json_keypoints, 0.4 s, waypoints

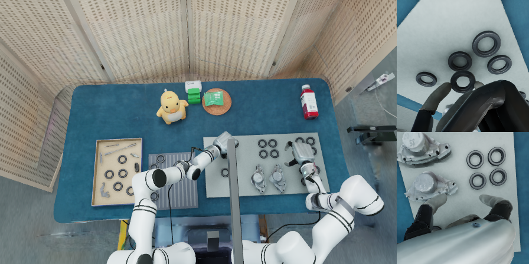R 396 -369 111, 4 25 -97, 99 -16 0, 55, tips 24 92 124, 19 137 143, -2 80 88, -16 86 79, -35 85 78. L 443 -113 60, -21 -29 -93, 80 -60 0, 36, tips -9 89 121, 5 119 152, 10 74 84, 22 85 73, 39 88 65. Camera 58 49 1342, 36 -2 -93, -4 -100 0
{"right": {"points": [391.3, -398.9, 227.1, 359.0, -362.7, 111.1, 432.9, -374.8, 111.0], "thumb": [23.9, 91.7, 123.9], "index": [19.4, 136.8, 142.9], "middle": [-2.1, 80.2, 88.3], "ring": [-15.9, 86.4, 78.9], "little": [-35.0, 85.4, 77.6]}, "left": {"points": [468.0, -78.7, 171.9, 464.7, -129.8, 59.8, 420.3, -96.4, 59.7], "thumb": [-8.8, 89.2, 121.3], "index": [5.5, 119.3, 152.3], "middle": [10.4, 73.5, 83.6], "ring": [21.7, 85.3, 73.0], "little": [38.6, 87.9, 65.4]}}

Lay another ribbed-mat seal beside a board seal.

{"right": {"points": [391.4, -399.5, 226.8, 356.7, -363.0, 110.8, 435.4, -375.9, 110.6], "thumb": [23.7, 92.5, 123.0], "index": [19.2, 135.7, 142.8]}, "left": {"points": [466.1, -121.9, 140.8, 466.5, -168.0, 26.8, 422.3, -136.8, 26.8], "thumb": [-8.7, 89.2, 121.4], "index": [5.5, 119.4, 152.3]}}
